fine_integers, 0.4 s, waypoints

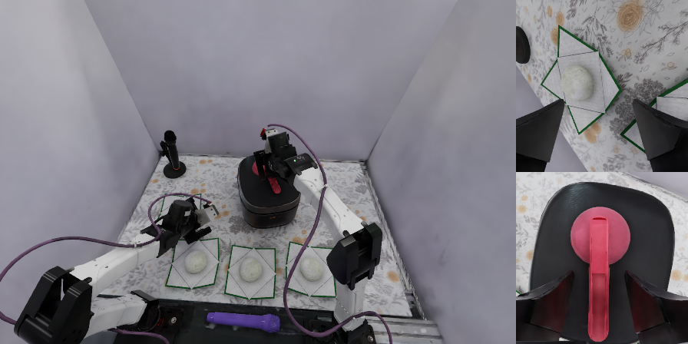R 464 -51 251, 70 31 -65, 41 -91 0, 67. L 320 251 87, 71 -6 -70, -61 -56 -56, 92. Camera -72 -45 850, 66 4 -75, 7 -100 1
46384,-5144,25063,-26423,-5718,-12239,6661,31977,25078,8682,-23165,12714,-10128,9200

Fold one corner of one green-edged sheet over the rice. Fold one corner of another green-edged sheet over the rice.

38867,-8286,28444,-24600,-3637,-11732,8286,31977,25078,8682,-23156,12707,-10150,9200
